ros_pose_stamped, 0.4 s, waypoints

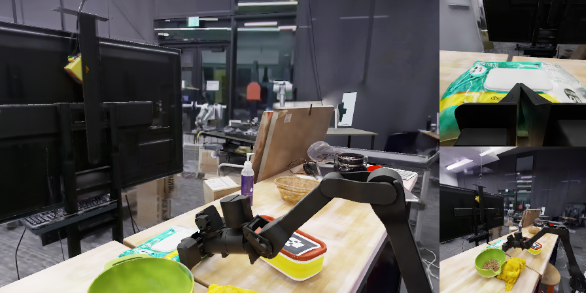R 549 -37 53, 95 -10 -28, -10 -99 1, 0. Camera 156 565 432, 44 -88 -18, -90 -44 1
pose: {position: {x: 0.5494, y: -0.0365, z: 0.0527}, orientation: {x: 0.800, y: -0.040, z: 0.598, w: 0.034}}
gripper: {position: 0.0000}

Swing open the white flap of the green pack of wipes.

pose: {position: {x: 0.5554, y: -0.0373, z: 0.0472}, orientation: {x: 0.801, y: -0.039, z: 0.596, w: 0.032}}
